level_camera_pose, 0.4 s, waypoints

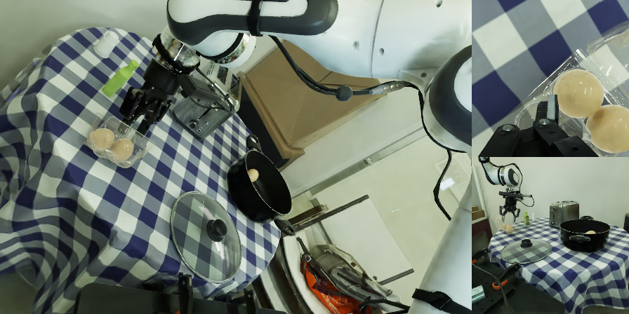R 124 422 512, 18 90 -39, -60 -21 -77, 64. Camera 508, 48 45 75, 68 -73 0
R531605378518590461440479423064

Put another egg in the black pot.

R533607378522591464439484423063
